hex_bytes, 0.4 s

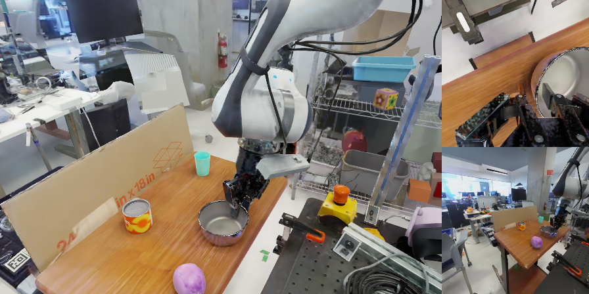R 48 493 545, -19 97 -16, -76 -25 -60, 31. Camera 529, 0 50 87, 100 0 0

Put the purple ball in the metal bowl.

8649975DC86E7FD81E349
